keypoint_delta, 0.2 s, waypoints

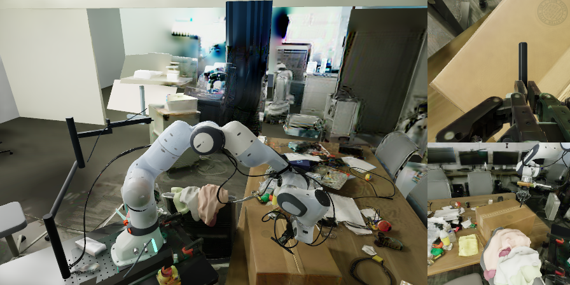R 300 874 858, -25 92 30, 78 1 62, 9. Camera 1215, 0 41 91, 100 0 0

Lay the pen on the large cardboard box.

R537536503509499512496498500
